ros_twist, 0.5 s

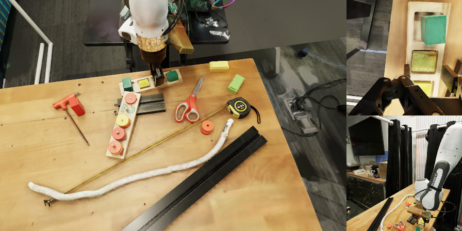R 420 41 32, 0 0 -100, 95 31 0, 45. Camera 864 103 642, -45 0 -89, -2 100 1

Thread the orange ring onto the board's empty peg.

twist: {linear: {x: 0.040, y: 0.043, z: 0.096}, angular: {x: 0.01, y: 0.00, z: 0.34}}
gripper: {position: 0.045}
